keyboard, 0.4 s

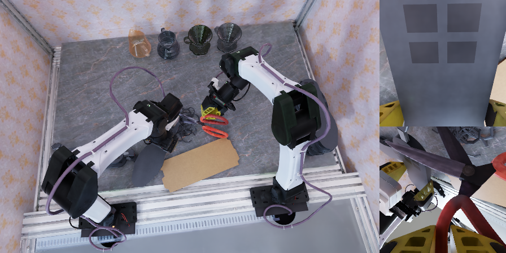R 44 733 297, -66 56 -51, 74 60 -29, 10. L -117 794 219, -3 100 -1, 89 2 -45, 66. Camera 878, -2 94 33, 100 2 0

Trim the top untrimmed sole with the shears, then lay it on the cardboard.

R> x10 L> d9 s2 x40
